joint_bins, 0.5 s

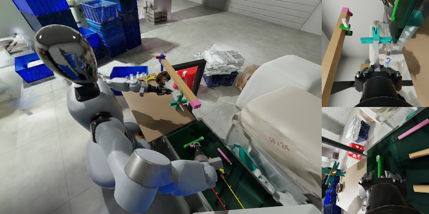R joints -86 -31 3 96 139 -25 -39, 446 -391 520, 49 60 -63, -8 -70 -71, 40. L joints 50 -40 6 -126 40 12 15, 511 19 618, 78 -62 -9, -10 2 -100, 18. Camera 75 -585 1304, 32 57 -76, 87 -49 0

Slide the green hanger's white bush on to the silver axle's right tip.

124 125 128 128 130 131 125 99 128 128 128 128 128 128 128 0
